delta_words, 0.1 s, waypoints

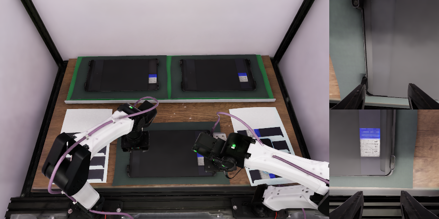R 172 826 295, 1 97 24, 100 -1 2, 39. L -119 875 370, -3 100 -5, 100 4 6, 44. Camera 953, -1 84 54, 100 1 0

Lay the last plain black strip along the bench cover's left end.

R up 1 tipaway 0 open 1 L right 5 away 2 tipaway 2 cw 3 tipright 1 close 1
